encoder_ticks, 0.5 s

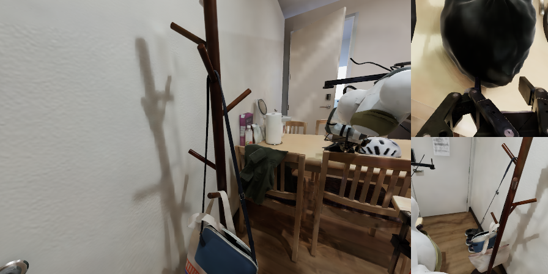R joints -38 82 -53 -70 80 149 131, 212 -816 67, 3 -52 -86, -85 -47 25, 57. Camera 358 470 477, 63 -74 -24, -78 -62 -9
1616,2984,1441,1256,2962,3748,3540,57

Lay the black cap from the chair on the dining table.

1616,2989,1441,1267,2955,3738,3555,18
